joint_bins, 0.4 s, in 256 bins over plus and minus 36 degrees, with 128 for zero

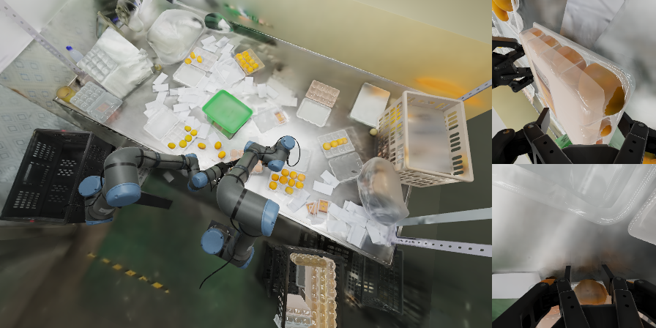R joints -93 -118 -102 -60 107 58, 551 -435 20, -15 31 -94, -89 -46 -1, 43. L joints -141 -136 -99 17 110 102, 468 -277 62, 73 -36 -58, -26 64 -72, 86. Camera 147 -480 1223, 27 11 -96, 38 -92 0

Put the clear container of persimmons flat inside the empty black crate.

128 127 128 128 129 128 125 132 128 126 137 117 115 252
